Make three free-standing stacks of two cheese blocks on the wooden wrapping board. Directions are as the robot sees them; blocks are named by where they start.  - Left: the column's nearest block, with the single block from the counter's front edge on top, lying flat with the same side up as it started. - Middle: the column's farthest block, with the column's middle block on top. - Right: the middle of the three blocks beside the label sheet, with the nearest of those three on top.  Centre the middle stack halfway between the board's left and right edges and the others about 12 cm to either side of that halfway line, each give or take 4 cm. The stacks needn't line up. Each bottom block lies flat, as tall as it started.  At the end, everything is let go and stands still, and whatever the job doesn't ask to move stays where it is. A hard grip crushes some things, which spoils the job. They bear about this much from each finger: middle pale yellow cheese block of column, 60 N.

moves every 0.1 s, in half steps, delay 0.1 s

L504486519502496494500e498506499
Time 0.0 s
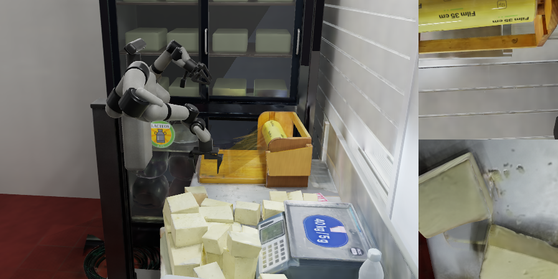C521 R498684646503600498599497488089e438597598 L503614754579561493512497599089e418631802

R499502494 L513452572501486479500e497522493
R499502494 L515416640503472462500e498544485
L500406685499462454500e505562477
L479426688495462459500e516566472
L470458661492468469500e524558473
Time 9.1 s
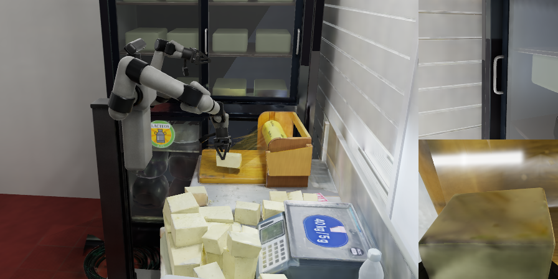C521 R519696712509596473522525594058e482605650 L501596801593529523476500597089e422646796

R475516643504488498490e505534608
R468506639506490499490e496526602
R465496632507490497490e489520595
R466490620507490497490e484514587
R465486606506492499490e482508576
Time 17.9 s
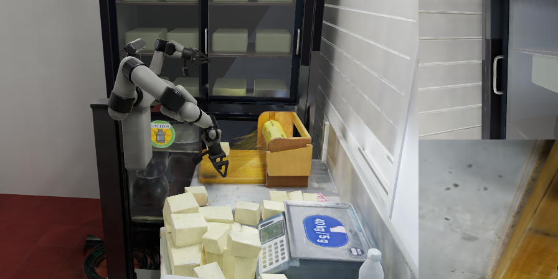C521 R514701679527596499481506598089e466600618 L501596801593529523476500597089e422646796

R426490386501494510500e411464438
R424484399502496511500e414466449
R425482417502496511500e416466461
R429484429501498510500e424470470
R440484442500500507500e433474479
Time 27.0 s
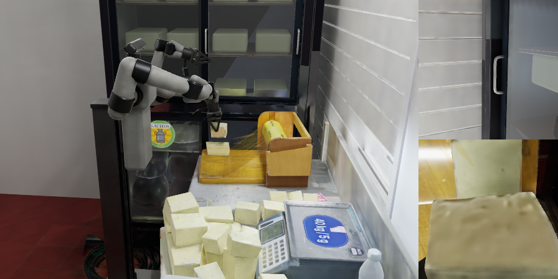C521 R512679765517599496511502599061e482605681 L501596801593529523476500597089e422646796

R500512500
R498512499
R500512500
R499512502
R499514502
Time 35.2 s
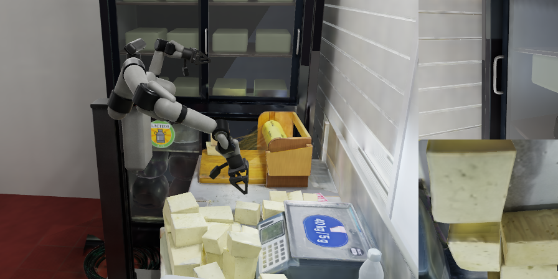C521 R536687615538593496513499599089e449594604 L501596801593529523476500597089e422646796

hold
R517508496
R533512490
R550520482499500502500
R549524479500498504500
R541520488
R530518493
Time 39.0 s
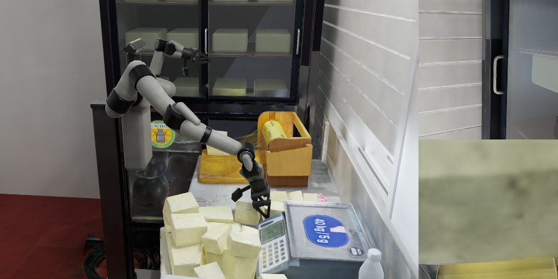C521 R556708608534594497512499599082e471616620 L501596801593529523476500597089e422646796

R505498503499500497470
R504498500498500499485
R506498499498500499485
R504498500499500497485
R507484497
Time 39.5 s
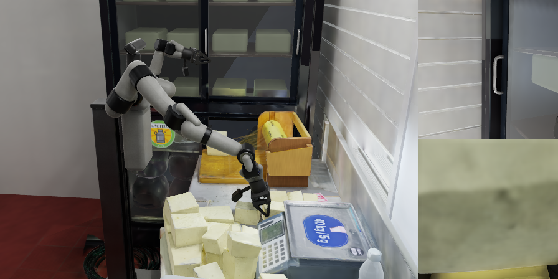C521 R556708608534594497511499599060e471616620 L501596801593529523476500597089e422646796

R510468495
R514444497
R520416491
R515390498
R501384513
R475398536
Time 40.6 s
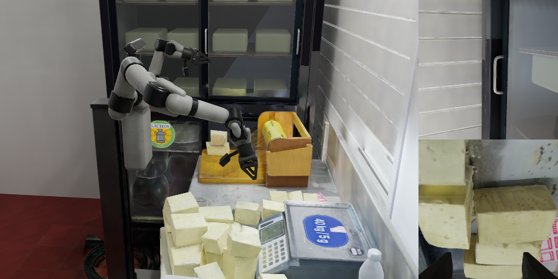C521 R543677625533594498511498599044e456593608 L501596801593529523476500597089e422646796

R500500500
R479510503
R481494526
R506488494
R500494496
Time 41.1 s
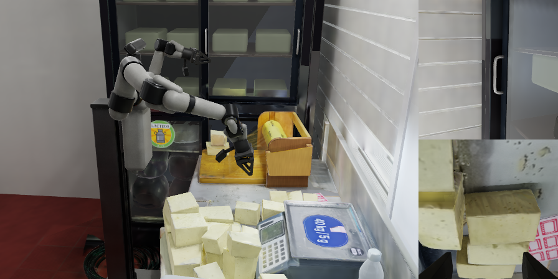C521 R541675627533595499510497599044e453590608 L501596801593529523476500597089e422646796

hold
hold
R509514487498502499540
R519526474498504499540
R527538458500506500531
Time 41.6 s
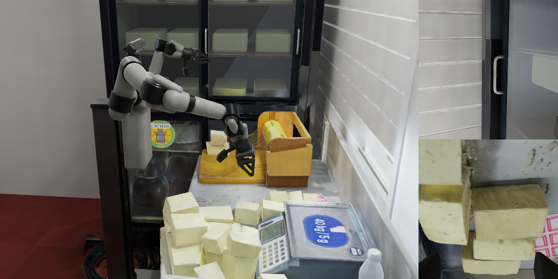C521 R543675624534594496512500599069e454591608 L501596801593529523476500597089e422646796

R527550465503504502512
R519544474502504504500
R515538481
R518532483503502502500
R516530482
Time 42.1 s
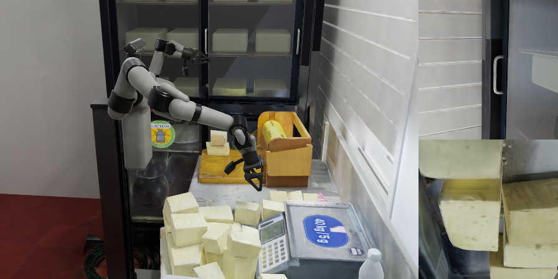C521 R550684614534594494517500599089e460598610 L501596801593529523476500597089e422646796

R509528487
R506522494501500503500
R505518496
R504516498
R502516497
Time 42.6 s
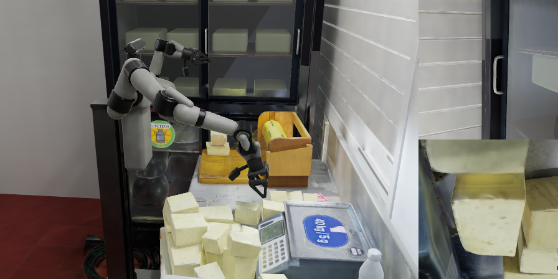C521 R553688609533594493519501598089e464602613 L501596801593529523476500597089e422646796

R501514498503502502500
R502512501
R502512501
R501514498
R499512502
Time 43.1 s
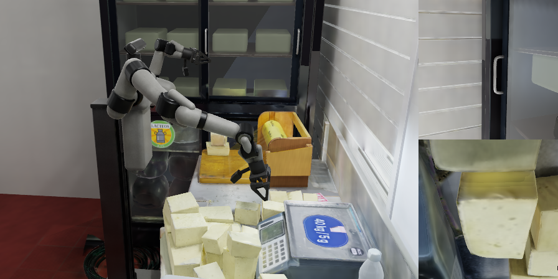C521 R554690607533594493520501598089e466604614 L501596801593529523476500597089e422646796

R497508505
R498506506
R497504505
R497504505
R498504503
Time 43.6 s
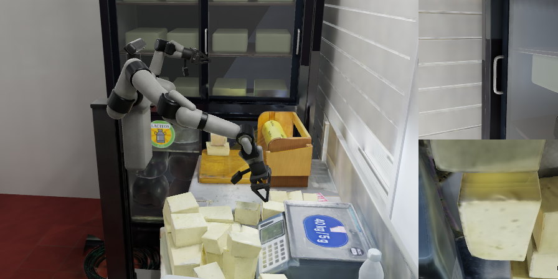C521 R555691607533594493520500598089e466604614 L501596801593529523476500597089e422646796

R498504503
hold
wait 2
R501518503
R501536506
R502542504
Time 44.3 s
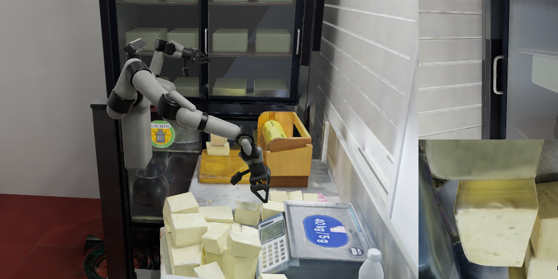C521 R554692608532594494519500598089e467605615 L501596801593529523476500597089e422646796

R506536502
R511526498
R512524500
R509528501
R509528501
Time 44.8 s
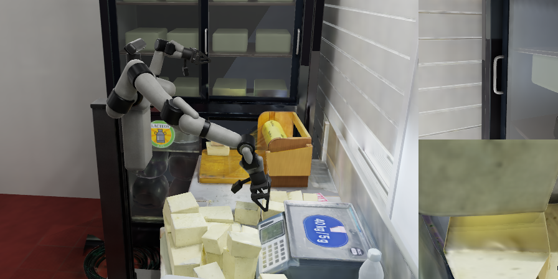C521 R555701608532595494519500598089e470611618 L501596801593529523476500597089e422646796

R509526501
R507522500
R506512502499500497460
R504504500498500499460
R504498498498500499470
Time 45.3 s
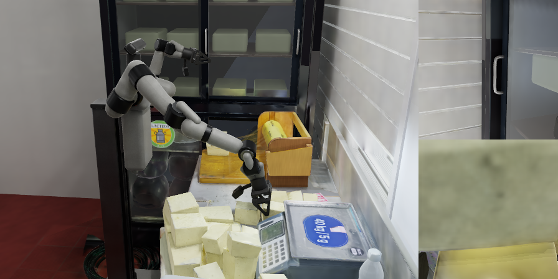C521 R556706608532595494519499598067e472615621 L501596801593529523476500597089e422646796

R503500495498500499485
R503498495498500499485
R502500494498500499485
R504488493
R505476492
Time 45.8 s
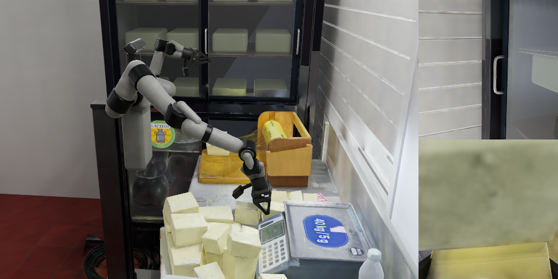C521 R556706608532595494519499598060e472615621 L501596801593529523476500597089e422646796

R507466493
R509458494
R514462493
R513472494
R509482496
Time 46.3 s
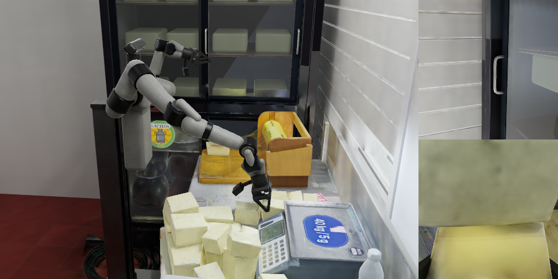C521 R556703608531595494518500598060e472613620 L501596801593529523476500597089e422646796

R509484496
R509484496
R509484496
R509486496
R507490497
R504494498
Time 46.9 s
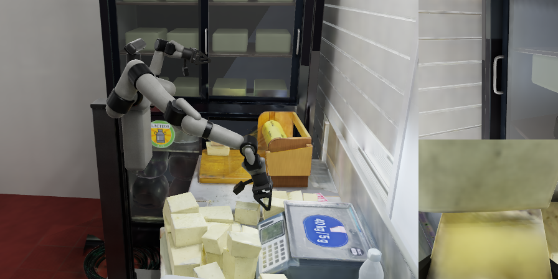C521 R557702608532595494518500598060e472612620 L501596801593529523476500597089e422646796

hold
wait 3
R501484498
R505468496
R500440504
R491424518
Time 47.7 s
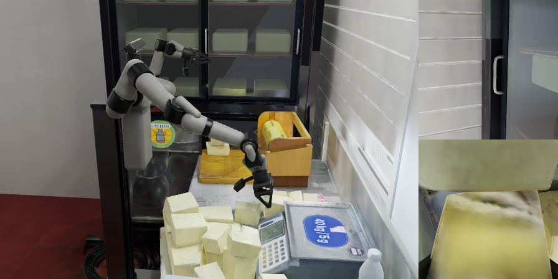C521 R557697607532595494519500598060e471609619 L501596801593529523476500597089e422646796

R467422541
R449430550
R438438556
R441440552498500499490
R443436556
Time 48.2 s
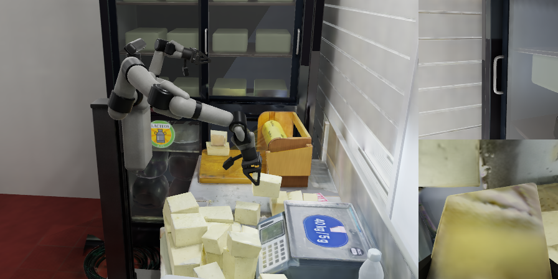C521 R547682620531595495517500598060e459595610 L501596801593529523476500597089e422646796

R445436560
R442438560
R442440558499500497490
R452448550
R460456543
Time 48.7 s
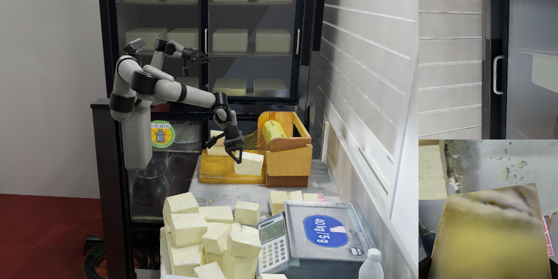C521 R530665638531595494516501599059e445581607 L501596801593529523476500597089e422646796

R480478520
R495494504
R502506494
R502506494
R500506496
R500506496
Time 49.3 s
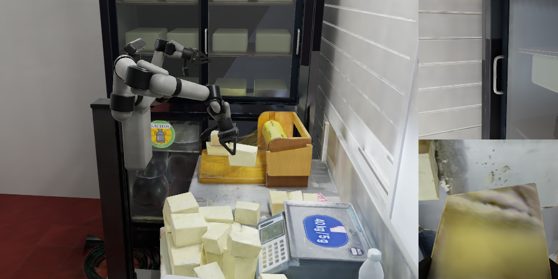C521 R526660643532595495515500599059e441578607 L501596801593529523476500597089e422646796

R499504497
R499504497
hold
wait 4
R503504507e506502502
R508516524e520508506
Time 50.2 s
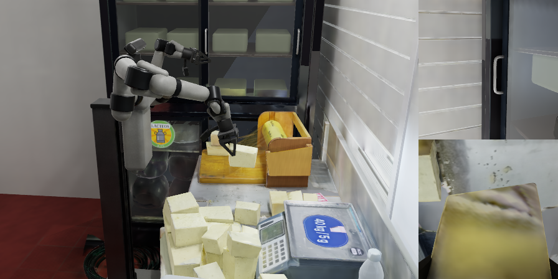C521 R526661642532595495517500599059e442578607 L501596801593529523476500597089e422646796

R515534550499496502490e540516511
R518550583499492502490e560526522
R514562611499492502490e573532530
R511570628499494502490e581540540
R503572644499494502490e586548551
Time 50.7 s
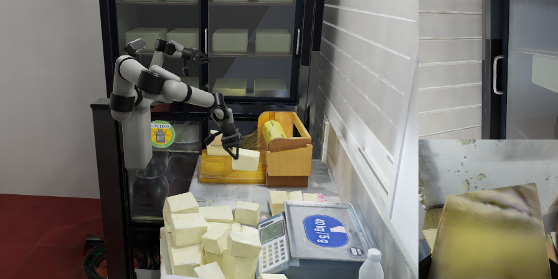C521 R530672657532595493516502599059e453584612 L501596801593529523476500597089e422646796

R490572657501492503490e586552562
R473572668501490503490e582556572
R458566673501492503490e577558580
R444556673503494502490e565556587
R434542667503494502490e556552590
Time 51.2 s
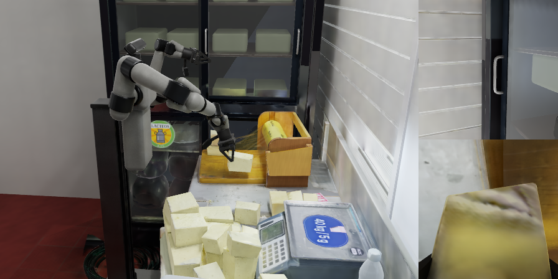C521 R526689694532595493514502599059e472597628 L501596801593529523476500597089e422646796

R428532653503494502490e544548590
R426522638503494502490e533542585
R427514617503496502490e524536577
R438506598e516528565
R449502572e509520549
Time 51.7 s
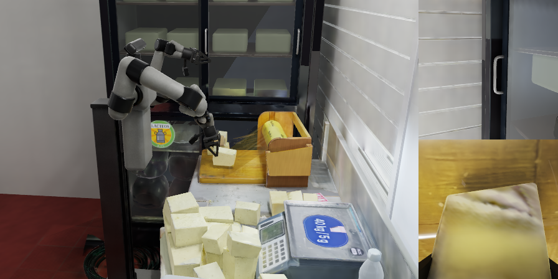C521 R510696727531595496514500599059e482607647 L501596801593529523476500597089e422646796

R466500545503496502490e505510529
R483500520e501504513
R493500507
R496500507
R496500507
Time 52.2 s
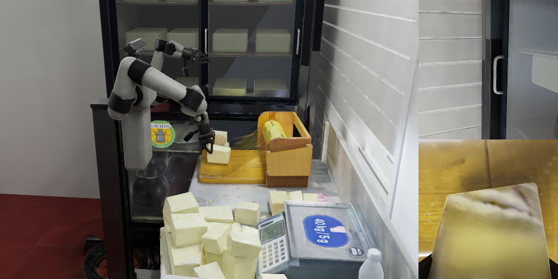C521 R505696734530595497513499599059e483609653 L501596801593529523476500597089e422646796

R497500505
R496500507
R497500505
R495500504
R498500503
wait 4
R500504500
R500508500
R500512500
R500510500
R500510500
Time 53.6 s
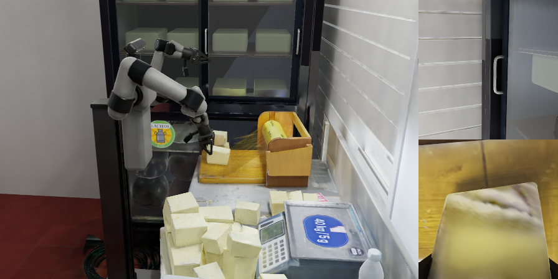C521 R504697734530595497512499599059e483610653 L501596801593529523476500597089e422646796

R500510500
R503510499
R500500500
R500500500
hold
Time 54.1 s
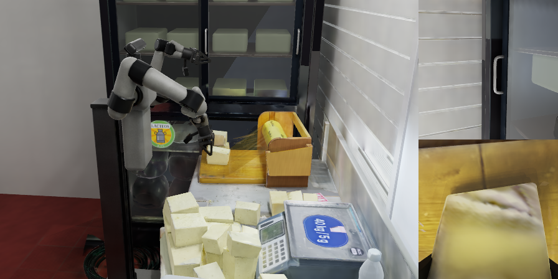C521 R504698735530595497512499599059e483611654 L501596801593529523476500597089e422646796

hold
R501500498500500500531
R501502498500500500531
R501502498500500500523
R498502499499500502505
hold
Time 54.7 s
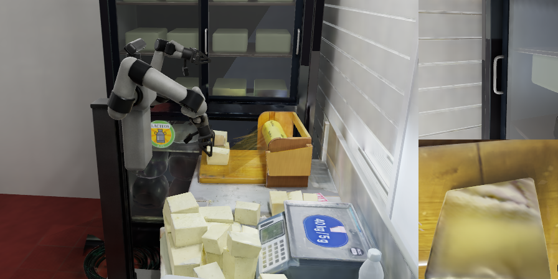C521 R504698735530595498511499599089e483610654 L501596801593529523476500597089e422646796

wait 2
R495484497
R489466498
R489442484
R496434462
R511446443497504501500
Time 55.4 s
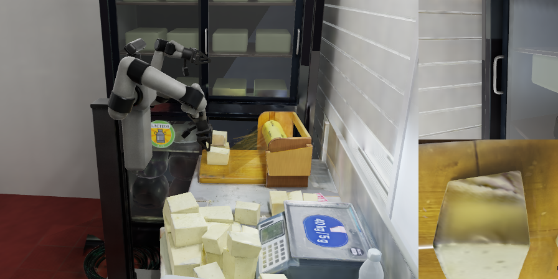C521 R502690735530595499510497599089e483606651 L501596801593529523476500597089e422646796

R514460438
R508482458
R504494483
R497500498
R496500500
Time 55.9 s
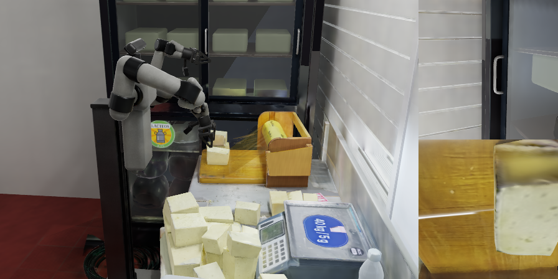C521 R505683725530595497513499599089e480599643 L501596801593529523476500597089e422646796

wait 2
R504500498e498500496
R526500493504500498500e498502489
R556500483508500495500e495506478
R589502464508500491500e491508466
R610506440508500488500e488510456
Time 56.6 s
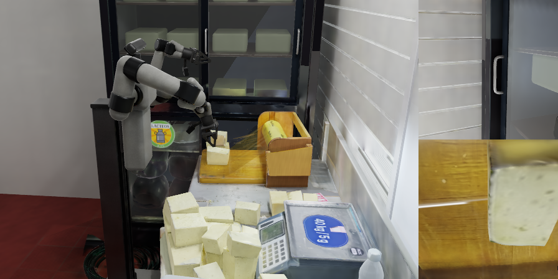C521 R511682725532595502510495599089e479600640 L501596801593529523476500597089e422646796

R614510418508498488500e482512450
R618516390505500492500e478512445
R614524359502502494500e475514443
R599530331e471514441
R572536309495502504500e467512441
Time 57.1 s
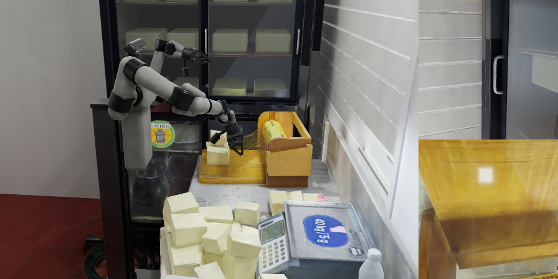C521 R541684700540591508506489599089e475602628 L501596801593529523476500597089e422646796

R546540290492504509500e465510444
R519542282493506515500e462508447
R489544279493508519500e460506451
R465538288494512520500e461504454
R445530308496512521500e462502459
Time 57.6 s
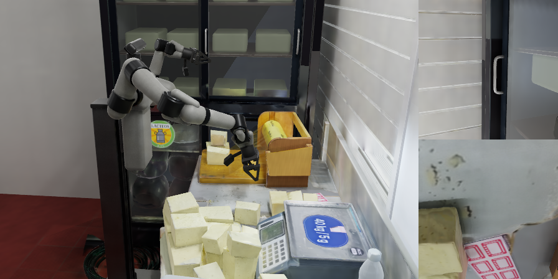C521 R549692648531595502510495599089e466604615 L501596801593529523476500597089e422646796

R437524334498512522500e468502468
R439518366499512521500e475502477
R448512403499510516500e480500483
R466508445499506509500e488500490
R486506477e494500494
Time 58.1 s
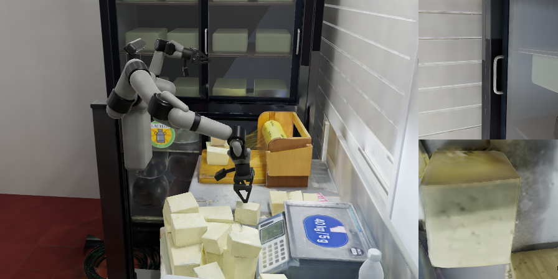C521 R536695614515599498519499598089e459604608 L501596801593529523476500597089e422646796

R495504497
R496504500
R497504501
R496504502
R497504501
R497504501
R497504501
hold
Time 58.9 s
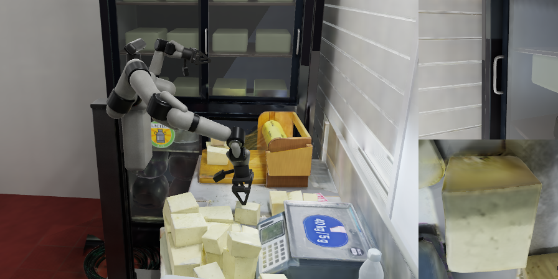C521 R535696611514599497521500598089e459603608 L501596801593529523476500597089e422646796

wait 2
R504518500
R507536500
R508546503
R506544502
R509534501
